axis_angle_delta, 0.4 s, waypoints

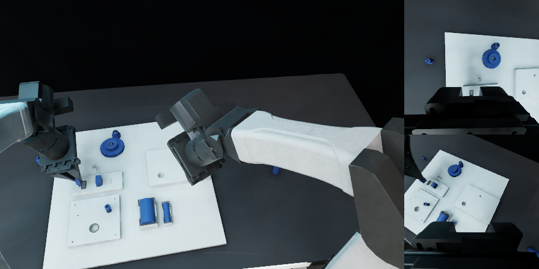R 287 -46 90, 45 28 -85, 50 -87 -2, 23. L 350 224 54, 30 -13 -94, 3 -99 15, 7. Camera -115 0 707, 64 -10 -76, -15 -99 0

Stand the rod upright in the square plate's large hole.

right position: 2.3 -12.9 1.2; rotation: 0.08 -0.36 -0.93 21.0; gripper: 2.4
left position: 0.4 -0.4 -0.4; rotation: 0.01 -0.92 0.38 2.0; gripper: 0.0
